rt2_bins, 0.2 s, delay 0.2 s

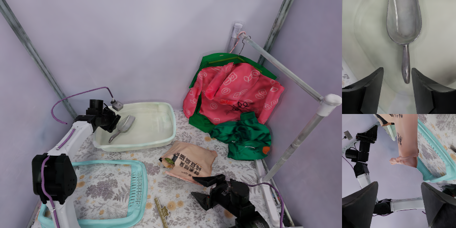R 183 -159 171, 70 58 -43, -58 10 -81, 65. L 545 254 150, 66 -20 -72, -53 -81 -26, 43. Camera -54 -48 873, 67 -3 -74, -5 -100 -1

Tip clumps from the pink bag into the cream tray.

0 128 128 128 128 128 129 62 122 138 140 124 125 132 111
